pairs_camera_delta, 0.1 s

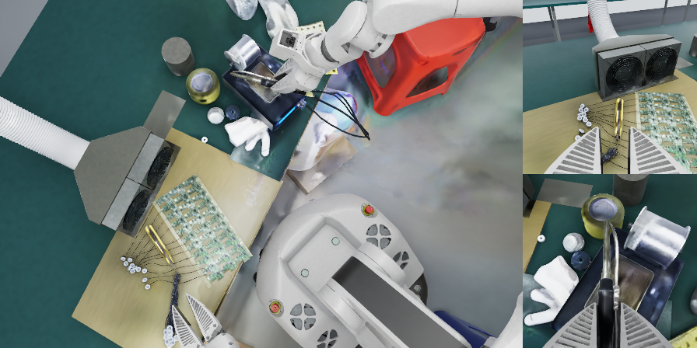R 41 -226 982, -40 6 92, 26 -95 17, 21. L -172 295 890, -55 -55 63, 77 -63 11, 30. Camera 1074, 0 -17 -98

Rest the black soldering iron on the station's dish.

R: position x=-2 y=-5 z=-1 rotation rx=+0.6 ry=-0.4 rz=+0.3 grip=-21 | L: position x=+0 y=+0 z=+0 grip=-1
